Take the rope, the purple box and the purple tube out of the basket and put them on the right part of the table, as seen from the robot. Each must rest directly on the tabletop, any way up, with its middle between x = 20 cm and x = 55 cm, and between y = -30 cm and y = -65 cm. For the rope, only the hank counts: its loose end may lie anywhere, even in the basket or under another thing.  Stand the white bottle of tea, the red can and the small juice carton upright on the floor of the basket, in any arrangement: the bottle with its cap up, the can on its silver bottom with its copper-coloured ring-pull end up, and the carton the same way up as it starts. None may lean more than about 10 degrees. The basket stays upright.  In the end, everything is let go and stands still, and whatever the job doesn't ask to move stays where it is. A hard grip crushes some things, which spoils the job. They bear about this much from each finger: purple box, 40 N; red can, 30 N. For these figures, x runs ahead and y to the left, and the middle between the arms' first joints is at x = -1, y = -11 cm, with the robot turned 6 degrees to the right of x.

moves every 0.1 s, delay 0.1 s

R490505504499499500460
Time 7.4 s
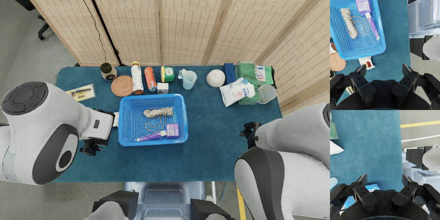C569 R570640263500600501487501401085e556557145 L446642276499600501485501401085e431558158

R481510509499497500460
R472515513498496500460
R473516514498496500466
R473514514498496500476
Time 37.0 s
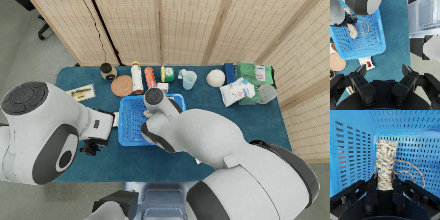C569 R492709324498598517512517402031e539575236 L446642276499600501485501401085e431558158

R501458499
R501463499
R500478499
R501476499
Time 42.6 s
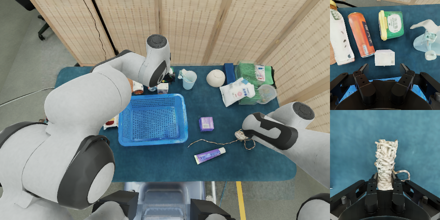C569 R616705290500600499512499401031e575561219 L499686358502599511600498494074e453576251

R500506502 L500507502500499500500
R500508502 L501510501
R500508502 L501510502
R501505503 L501507502
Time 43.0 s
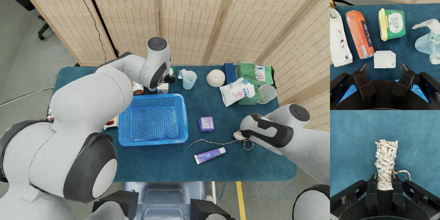C569 R616708290500600499512499401031e576563222 L499690358502599511600498495074e453578253

R501505503 L500506502
R501506502 L500508501
R500503502 L501506501
R500499502500500500527 L501503501
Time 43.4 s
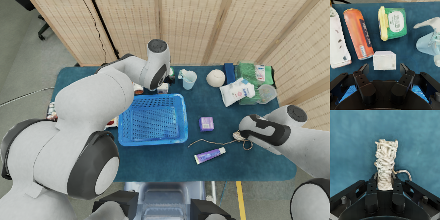C569 R616711290500600499512499401031e576564224 L499692358502599511600498495074e454579254

R500498502500500500527
R500498502500500500527
R500498501500500500519
R500499501500500500510
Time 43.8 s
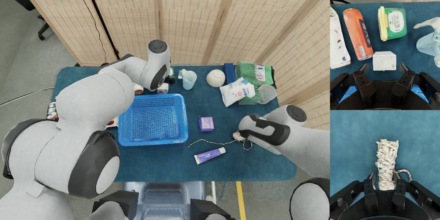C569 R616711291500600499512499401052e576564224 L499693359502599511600498495074e454579254

hold
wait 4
R500487500 L500501503496499501500
R500475500 L500503505491499501500
R500466499 L502508506492500501500
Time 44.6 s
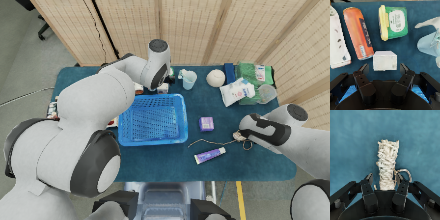C569 R616708291500600499512499401057e576563222 L499693359501600507600499496074e454581255

R500470498 L503511505495500500500
R500478498 L501512501
R500483499 L500508501498500500500
R500489499 L500504501
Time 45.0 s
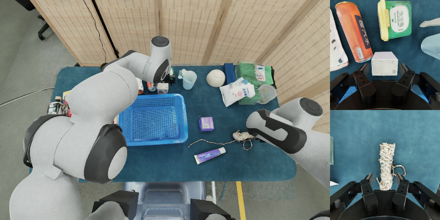C569 R616696291500600499512499401057e573558214 L499698361500600501600500497074e456587259

R500491499 L500506500
R500492500 L501507500
R500490500 L501507500
R500491500 L501506500
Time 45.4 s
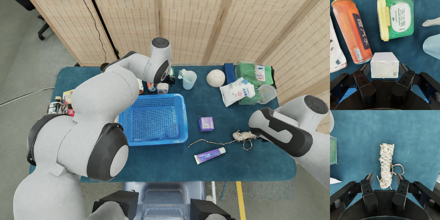C569 R616692291500600499512499401057e572556211 L499700361500600500600500497074e456588260

R500493499 L500505500
R500494500 L500506500
R500493500 L500506500
R500495500 L500503500
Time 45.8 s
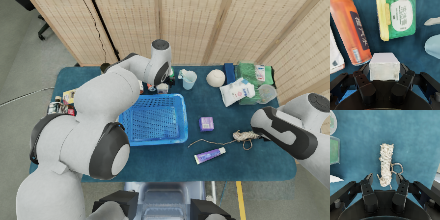C569 R616689291500600499512499401057e572556209 L499703361500600500600500497074e456590261

L500501500499500500460
L500500500499500500460
L500500500500500499460
L501500500500500499460
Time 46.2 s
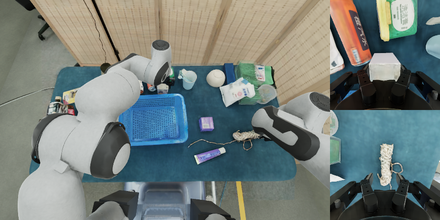C569 R616688291500600499512499401057e572555208 L499703361500600499600500497059e456590261

L501501499500500499460
L501501499500500499460
L501501499500500499460
L501502499500500500460
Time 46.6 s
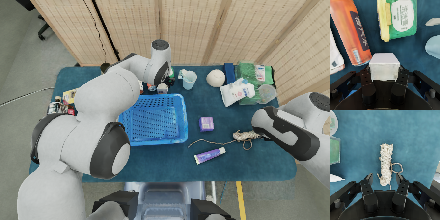C569 R616688291500600499512499401057e572555208 L499703361500600500600500497053e456590261

L501502499
L501501499
hold
L501488499
L501475499
L500454499
L498442499
L499442491
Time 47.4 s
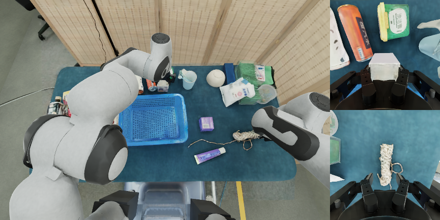C569 R616688291500600499512499401057e572555208 L500692361500600500600500497053e456585258

L501447484
L502462475499499500490
L501473471500497500490
L501487468
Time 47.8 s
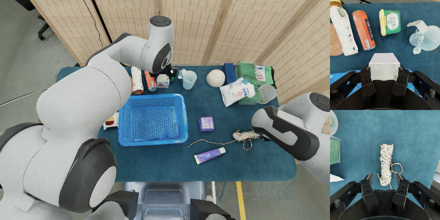C569 R616688291500600499512499401057e572555208 L500673354500600499600500498053e454574249

L502491467501498500490
L502494466500497500490
L502496466
L501501467501498499490
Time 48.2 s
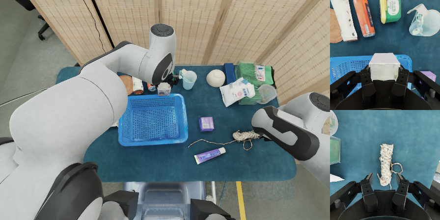C569 R616688291500600499512499401057e572555208 L502670340500600499600500501053e453566240

L501505467501498499490
L501512470501498500490
L502516473
L502522480501498500490
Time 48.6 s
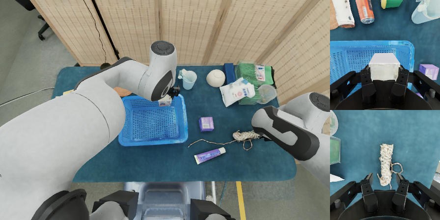C569 R616688291500600499512499401057e572555208 L502675327500600499600500504053e452561232

L500526485
L499529493
L499530497
L500517500
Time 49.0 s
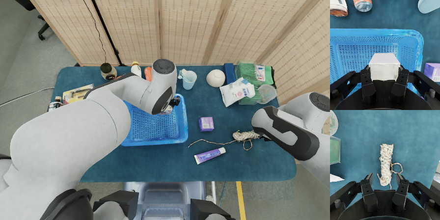C569 R616688291500600499512499401057e572555208 L503687321500600499600500506053e453562233

L499512501
L499511502
L499517501
L500513501
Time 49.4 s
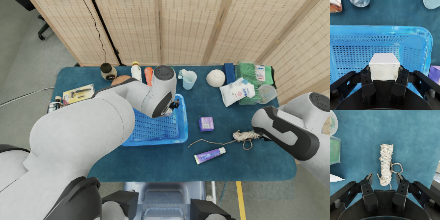C569 R616688291500600499512499401057e572555208 L503694321500600499600500506053e454564237

L500507502
L499504501
L499507501
L499507501
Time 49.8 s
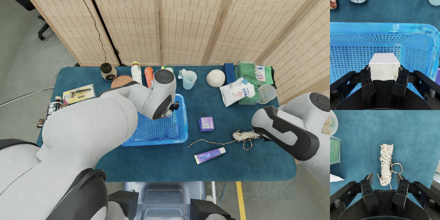C569 R616688291500600499512499401057e572555208 L503699321500600499600500506053e455566239

L499504502
L499503502
L500504502
L500502501500500500520
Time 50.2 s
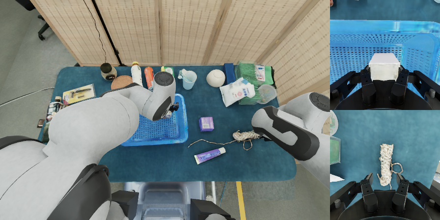C569 R616688291500600499512499401057e572555208 L503702321500600499600500506053e456567241

L500499502500500500520
L500499501500500500520
L499499501500500500514
L499499500500500500506
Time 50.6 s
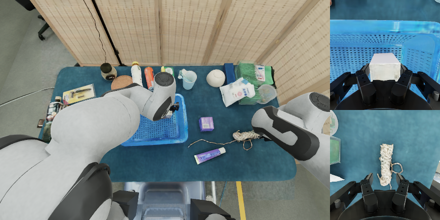C569 R616688291500600499512499401057e572555208 L503702321500600499600500506070e456568241

L499498501
hold
hold
hold
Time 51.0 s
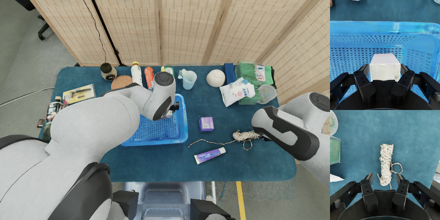C569 R616688291500600499512499401057e572555208 L503702321501600500600500506073e456568241

hold
hold
R493496504499503503528 L500487499
R486491509497506506528 L500474499
